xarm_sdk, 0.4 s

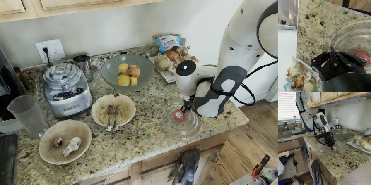R 473 -55 28, 12 -38 -92, -27 88 -40, 0. Camera 19 450 741, 65 -31 -69, -43 -90 0
arm.set_servo_cartesian([472.7, -54.5, 28.2, -156.5, 0.3, -162.7])
arm.set_gripper_position(0)

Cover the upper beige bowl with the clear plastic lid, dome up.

arm.set_servo_cartesian([453.9, 1.7, 30.7, -155.6, -0.2, -164.6])
